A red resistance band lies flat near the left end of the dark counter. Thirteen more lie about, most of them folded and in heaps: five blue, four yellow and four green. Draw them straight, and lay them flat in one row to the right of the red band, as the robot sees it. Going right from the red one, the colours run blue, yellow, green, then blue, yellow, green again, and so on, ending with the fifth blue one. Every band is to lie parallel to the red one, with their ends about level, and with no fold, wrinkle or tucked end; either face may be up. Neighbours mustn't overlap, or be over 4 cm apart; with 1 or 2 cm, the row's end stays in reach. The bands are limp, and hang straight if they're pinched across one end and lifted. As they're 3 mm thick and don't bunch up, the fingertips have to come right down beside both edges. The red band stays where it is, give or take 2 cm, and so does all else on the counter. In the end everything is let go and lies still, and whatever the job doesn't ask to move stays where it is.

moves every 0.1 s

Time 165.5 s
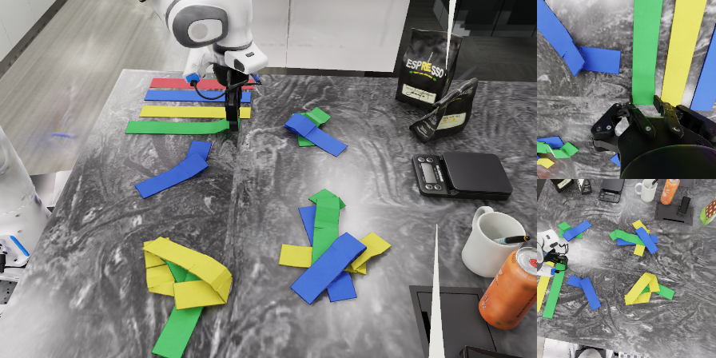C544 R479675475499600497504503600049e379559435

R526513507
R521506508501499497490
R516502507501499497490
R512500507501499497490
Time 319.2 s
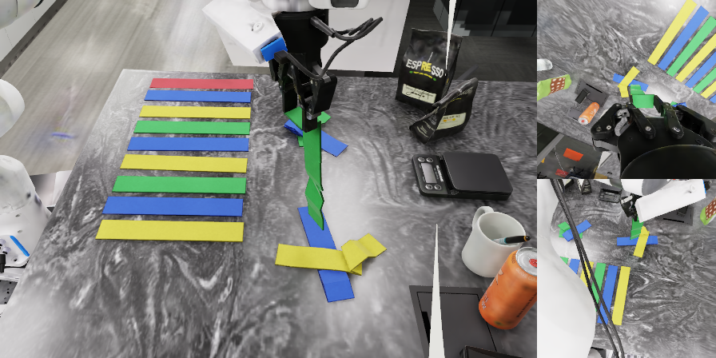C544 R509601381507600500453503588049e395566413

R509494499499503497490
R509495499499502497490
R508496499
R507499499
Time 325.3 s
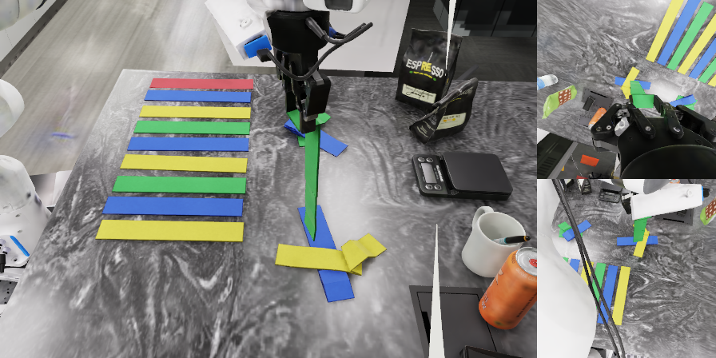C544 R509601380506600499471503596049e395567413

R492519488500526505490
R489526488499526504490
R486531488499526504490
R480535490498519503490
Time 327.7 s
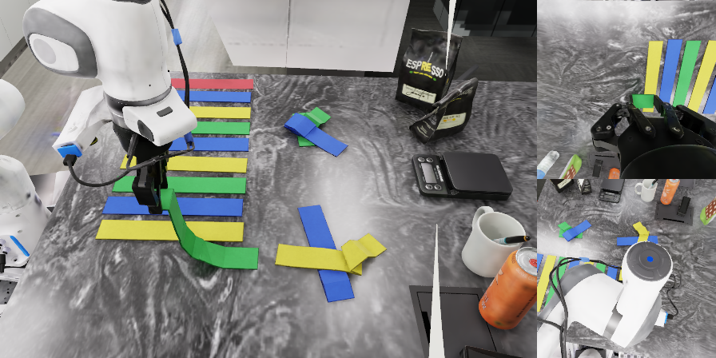C544 R451641377497600500502500600049e342555422

R470533494498500497490
R470532493498500496490
R471532493498500496490
R471532493497501496490
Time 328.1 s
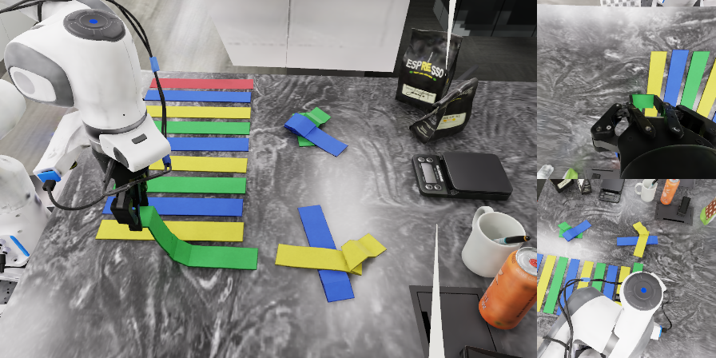C544 R440653377497600500502500600049e335557424

R470531493497501497490
R471531493497500497490
R471531492497500497490
R472532492497500496490
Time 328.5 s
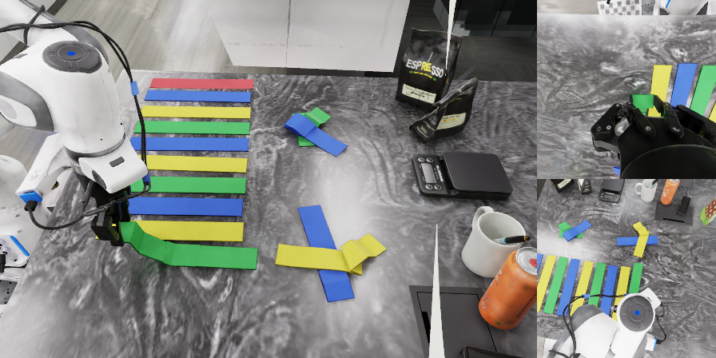C544 R430664378497600500502500600049e329558426

R473532492498500496490
R473532492498500496490
R474532492498501497490
R483522491497501497490
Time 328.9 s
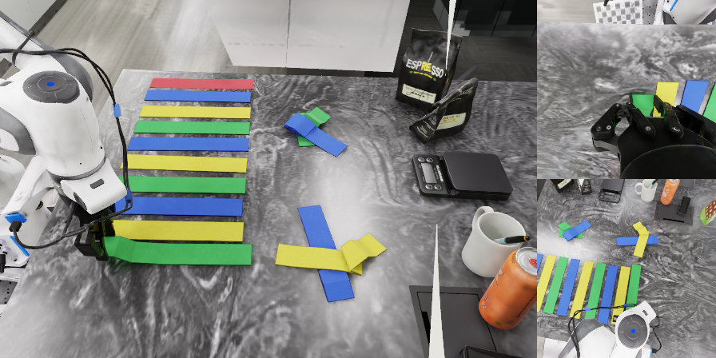C544 R422674378498600500502500600049e325560428

R488513491497501497490
R491505490497500497490
R495500489497500497490
R499497489497501497490
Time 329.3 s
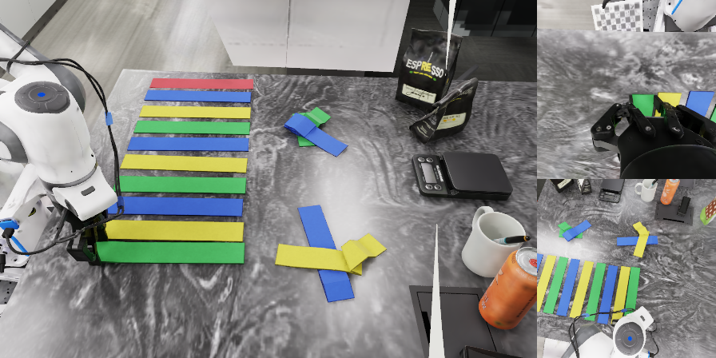C544 R417679379498600500502500600049e322561429

R502495488498501497490
R504495488498501498490
R504495488498501498490
R504496488
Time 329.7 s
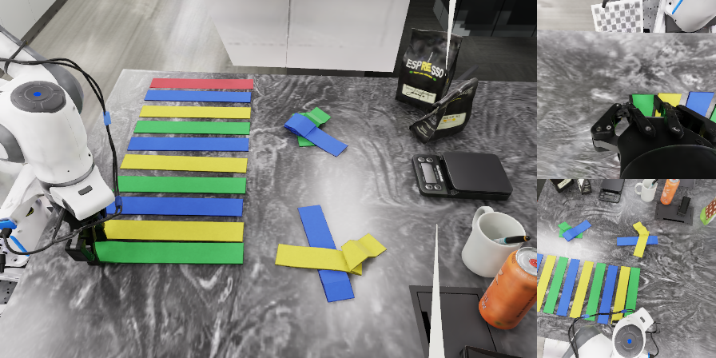C544 R417678378499600499502501600049e321562430

R504496489498501499517
R503496491498500499517
R503497494499500500517
R503497497499500500512
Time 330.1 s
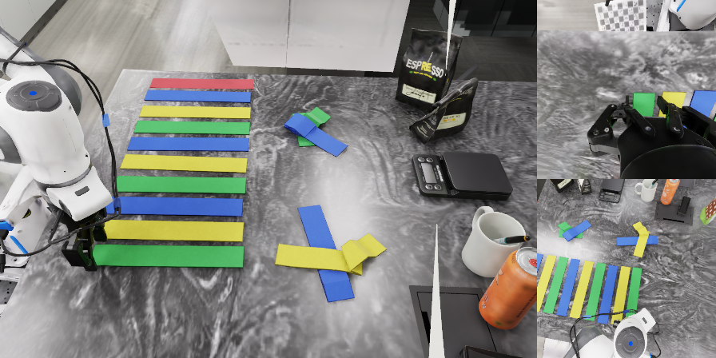C544 R417677376501600498502502600065e321562430

R502498499
R501498500
R500486501
R500474501
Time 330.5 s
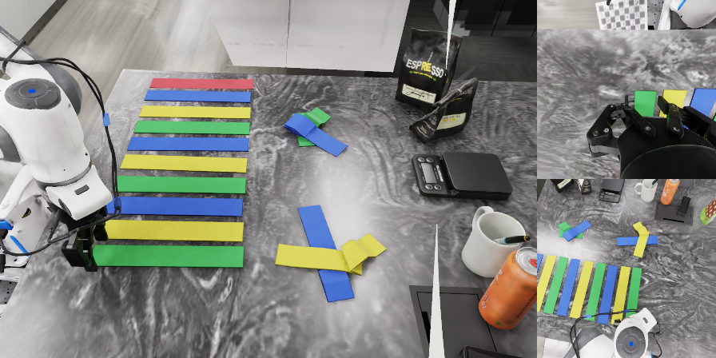C544 R418676375501600497503503600066e321562431

R499452502
R498435504
R498446507
R498465510
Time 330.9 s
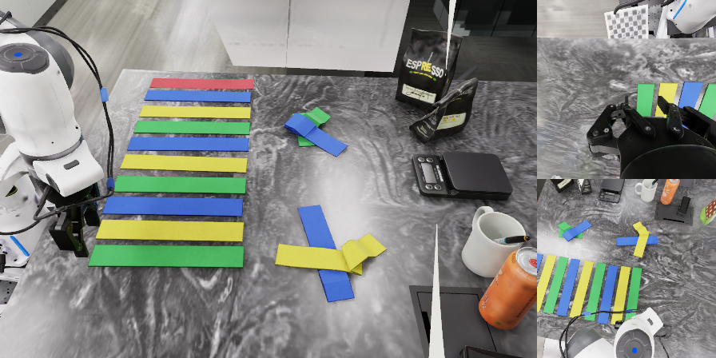C544 R418661373501600495503505600066e316564433

R497485512
R497497513503500501500
R498500512503500502500
R499500510
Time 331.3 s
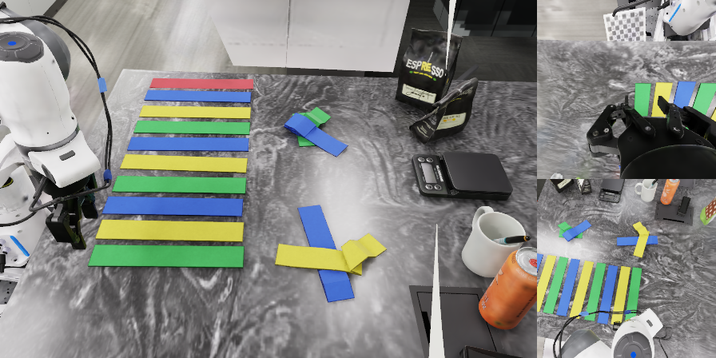C544 R418659375500600497503503600066e315565434

R499499506
R500499503
hold
hold
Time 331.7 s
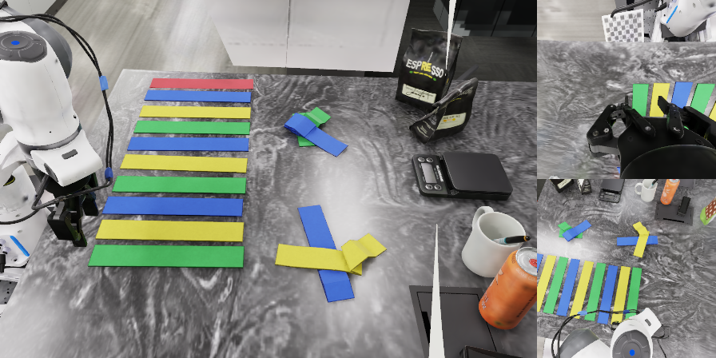C544 R418659376500600497503503600066e315565434

hold
R504497499e502499498
R513492499500503499500e509494494
R529485500501506499500e521488487
R548478502501511500500e537480480
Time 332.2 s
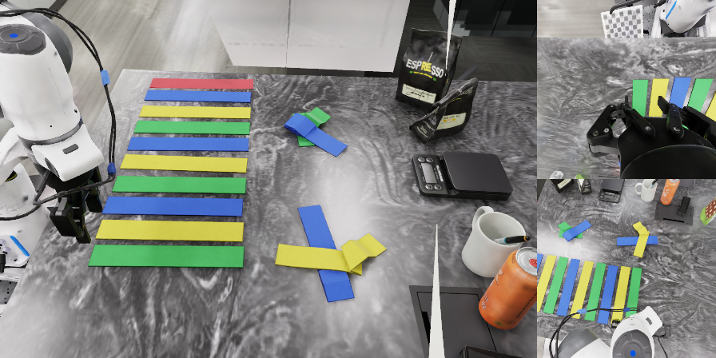C544 R421655376502600498505502600066e317564433

R568474507501515501500e556473472
R588473514502518501500e575470468
R606476524503520502500e592470468
R621481536504521503500e607474470
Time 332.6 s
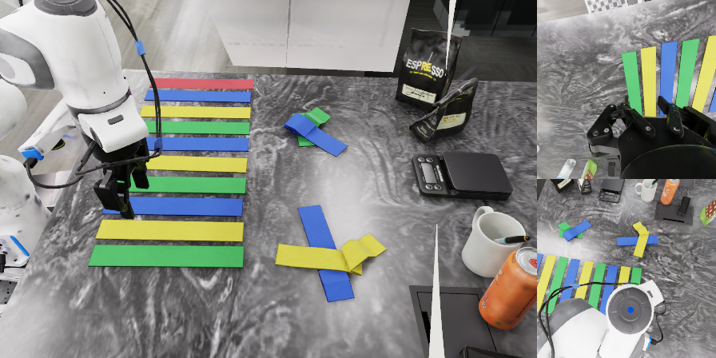C544 R445645383506600500520499598066e331558426

R631488552505522503500e619482476
R597497538504516504500e594490484
R599504550505516504500e597499491
R601509565506518504500e599508497
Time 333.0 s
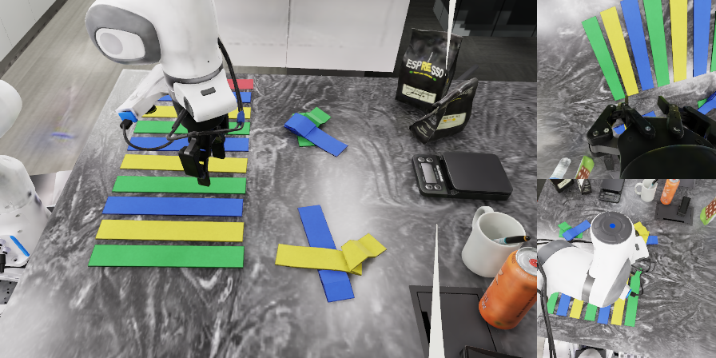C544 R476642399506600504535494594066e357555421

R610512590508520504500e605517504
R583512570506515504500e582516504
R579520578507515505500e583524509
R573525584508516505500e580530515
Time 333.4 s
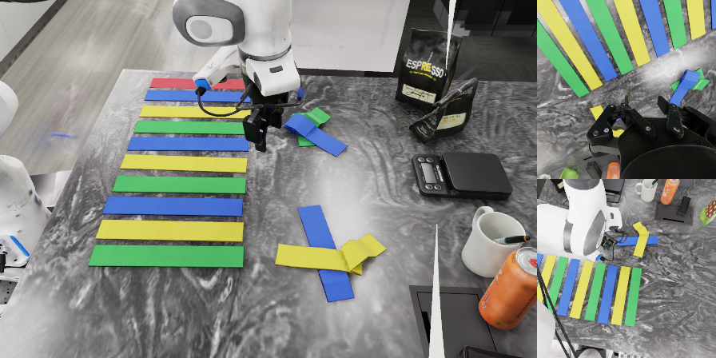C544 R499644423505599511545488588066e377558422

R571527596509517506500e579536521
R564530600508515507500e575540524
R553531590507514507500e566541524
R541528570505512506500e553537521
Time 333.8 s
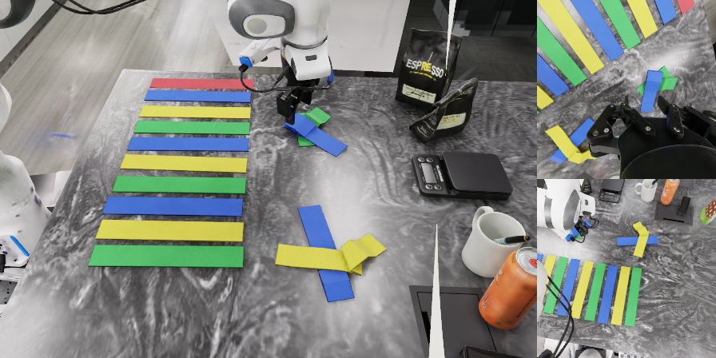C544 R517652458502598522558481580066e397567429

R529520544503510505500e537528514
R520511518501507503500e523518507
R513504502500505502500
R508501495500505501500
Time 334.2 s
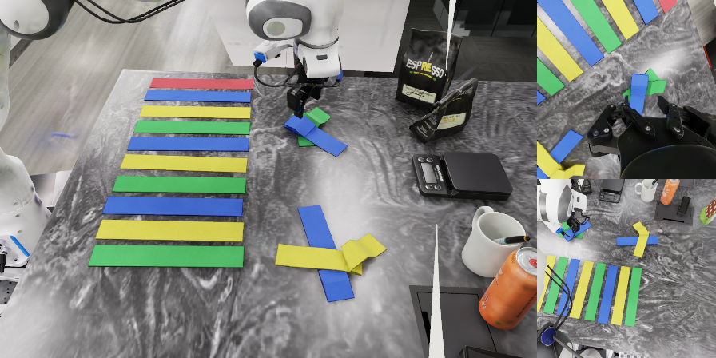C544 R522656468500597524561481577066e405573432

R506501493499504501500
R504503493499504501500
R504504493499504501500
R503505493499503501500
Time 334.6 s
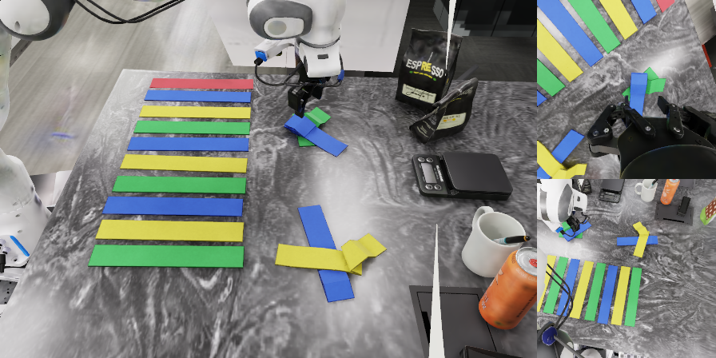C544 R523656467500597524563481576066e405573432

R503504495
R502503497
R501501498
hold
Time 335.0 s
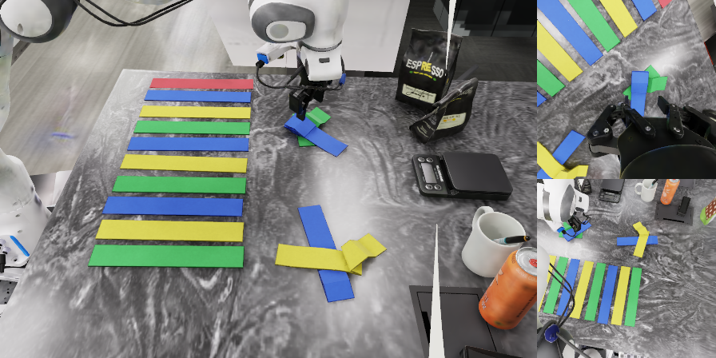C544 R523657466500597524564481575066e406574432

hold
hold
hold
hold
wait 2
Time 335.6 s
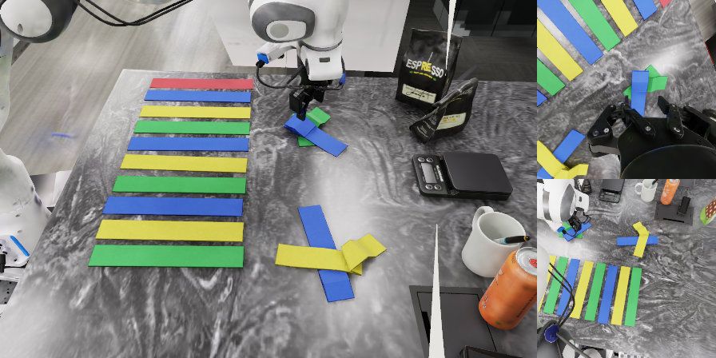C544 R523657466500597524564482575066e406574432

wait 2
R499514505
R499526508499500500500
R499532509
R502535509499500500500
R503532508
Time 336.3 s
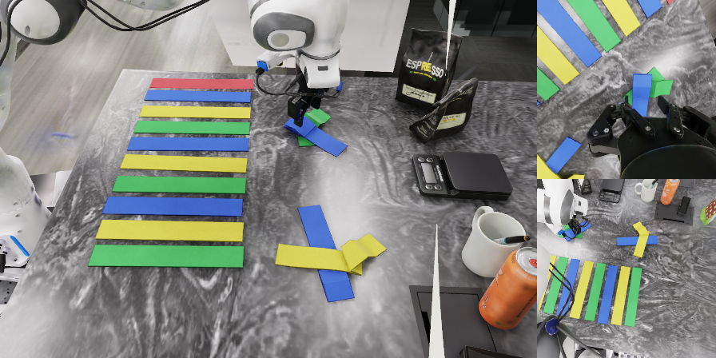C544 R522664468498597523563484576066e408576433

R504526506499500499500
R504520505
R504516504
R504514503
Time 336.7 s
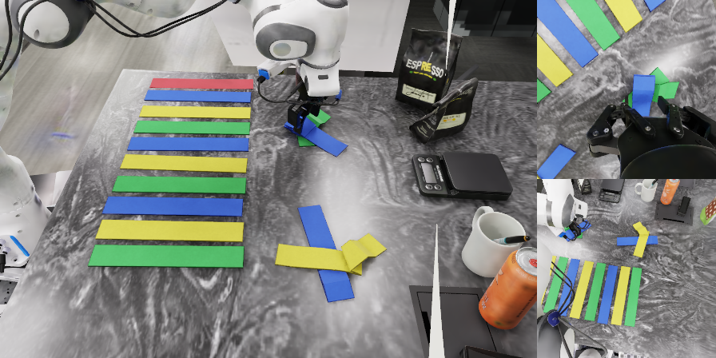C544 R522670470497598522563485576066e410578434

R503513503
R503512502
R503511502
R503510502
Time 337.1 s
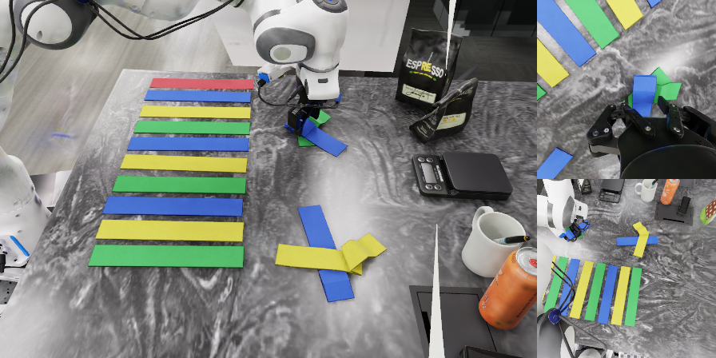C544 R523672470497598522563485576066e410578434

R503509502
R502508502
R502506502
R502505502
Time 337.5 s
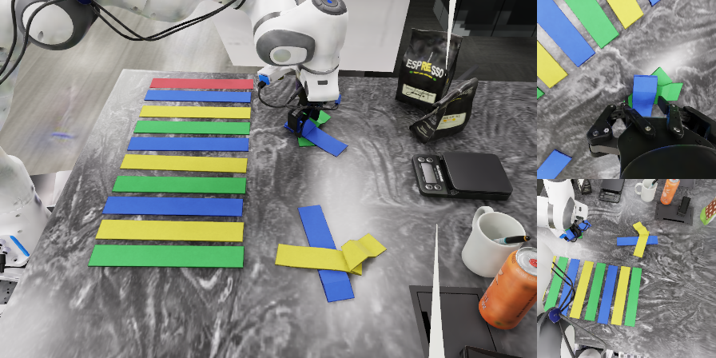C544 R522673470497598522563485576066e410579434

R502505501
R502505501
R501504501
R500502501
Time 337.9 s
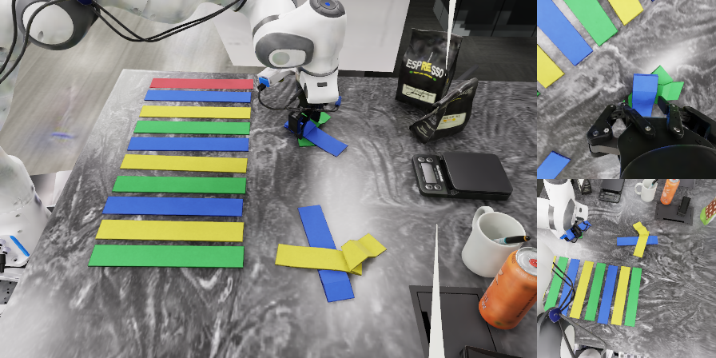C544 R523675470498598521563484576066e410579434

hold
R499499501
R499498501500500500460
R499498501500500500460
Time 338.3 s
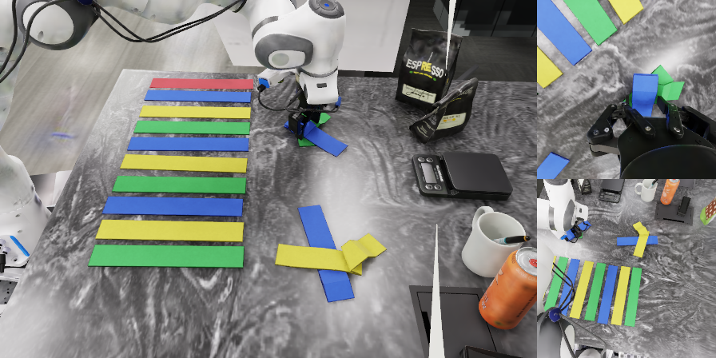C544 R523675471499598522563484576059e410579435

R499498501500500500460
R499498500500500500460
R499498500500500500460
R499498500500500500460
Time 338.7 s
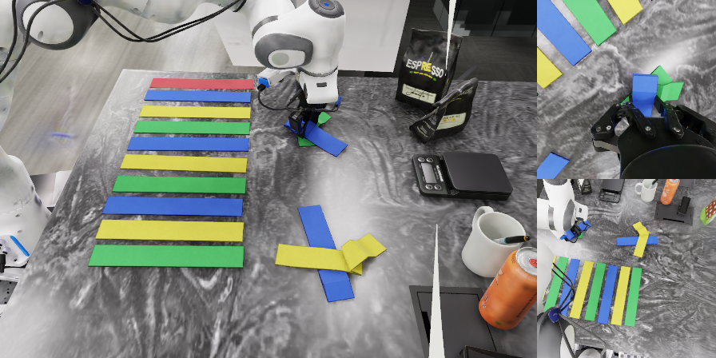C544 R523675471499598522563484576050e410579435

R499498500500500500460
R499498499
hold
hold
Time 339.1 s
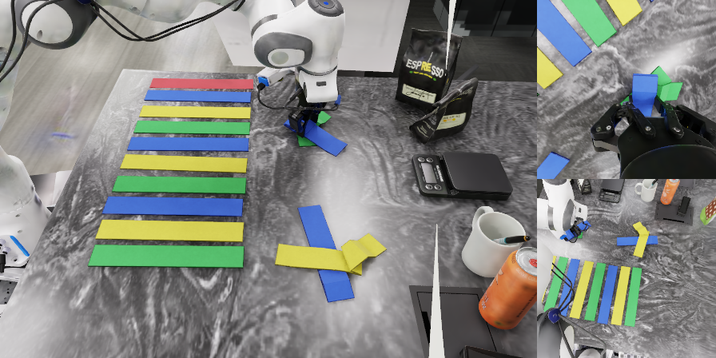C544 R523674471499598522563484576050e410578435

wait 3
R500496498
R500492497
R500481495
R500472493
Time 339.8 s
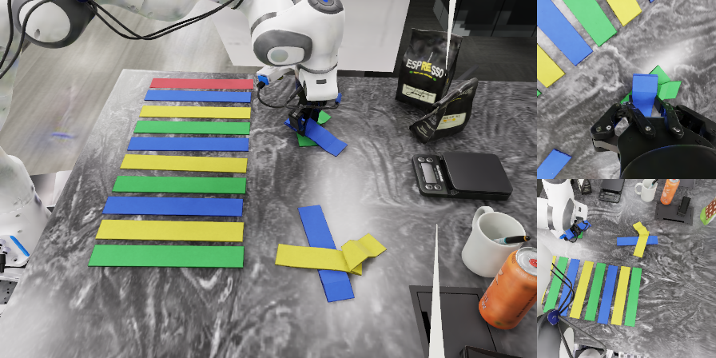C544 R523672470500598522563483576050e409577434

R499458492
R500447491
R501437491499495500490
R502431490497490499490
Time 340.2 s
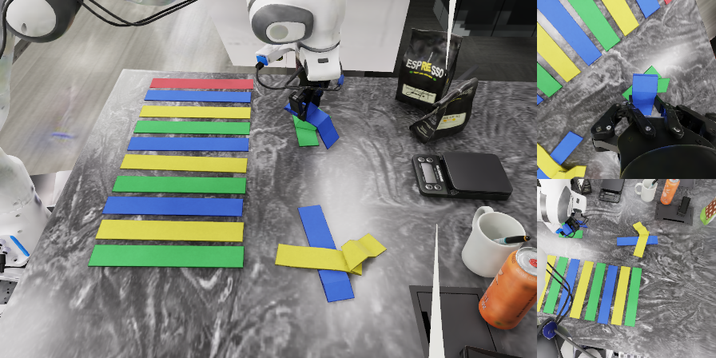C544 R523657467500598521562483577050e406574433

R503429491496486499490
R504428491495483498490
R506430491495482497490
R507431491495482496490
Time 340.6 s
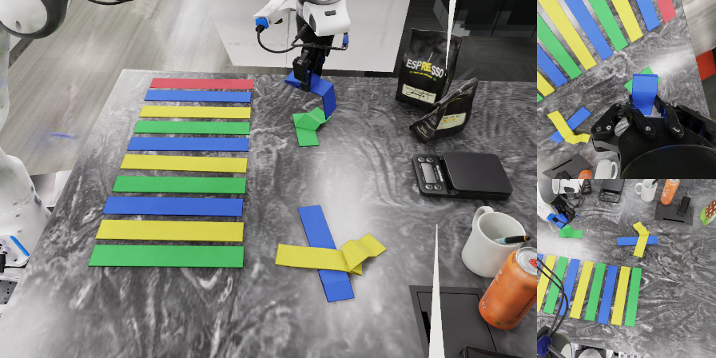C544 R523634464501599516551486585050e404572432

R504435489495481494490
R501438488495481493490
R492445484494481494490
R485449481494481496490
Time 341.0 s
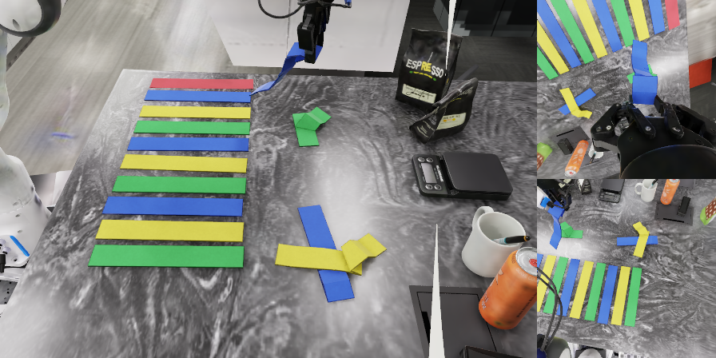C544 R522616460506599510536488593050e402571432

R476456477494481499490
R470461474494480502490
R470469475494480503490
R472474478494480504490
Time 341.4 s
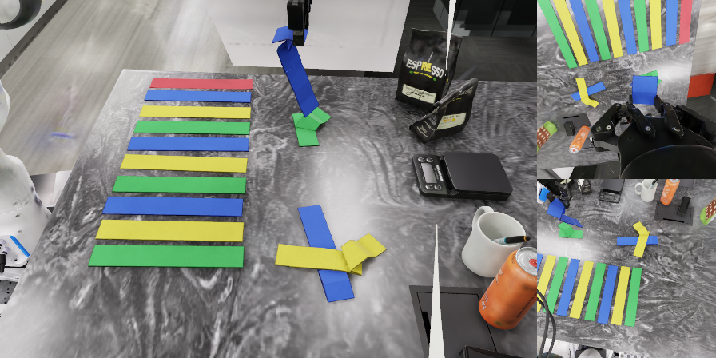C544 R513604452505600505520494598050e397567430

R478482484495480503490
R484487489495480503490
R491493494496485502490
R496498497498490502490
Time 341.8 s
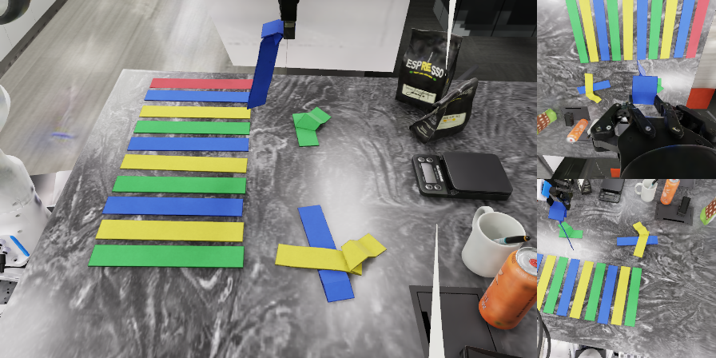C544 R508599448503600500506499600050e394566430

R499500499499494502490
R500501500500495502490
R500501500500496502490
R501501500500496502490
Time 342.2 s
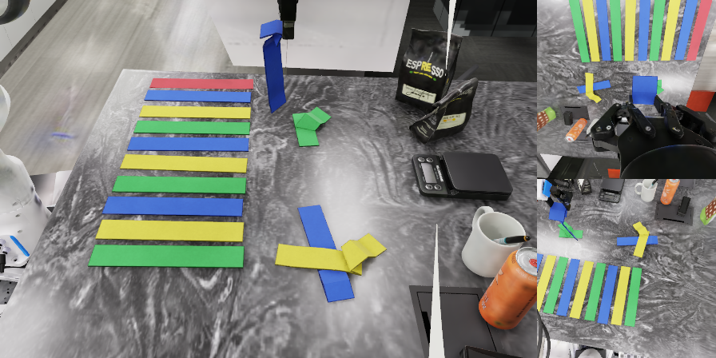C544 R507599448502600500504500600050e394566430

R502500501500497501490
R503500501
R504500501
R503500501
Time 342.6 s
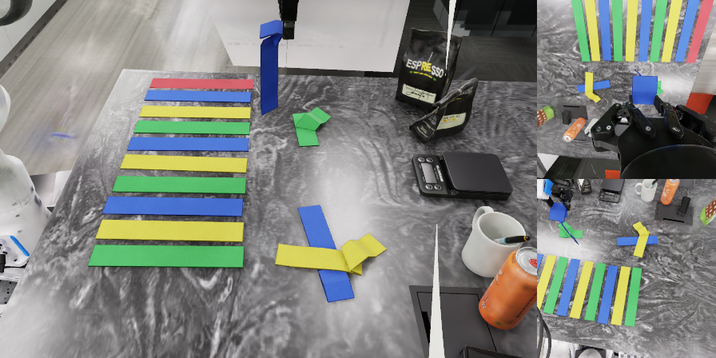C544 R507599448502600500501500600050e395566430

R502500501
hold
hold
hold
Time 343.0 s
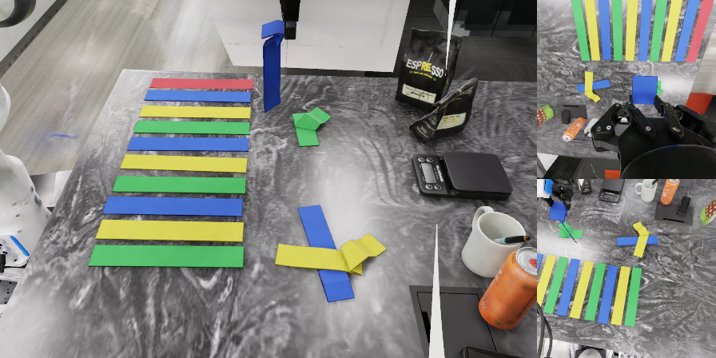C544 R508599448502600500501500600050e396567430

hold
hold
hold
hold
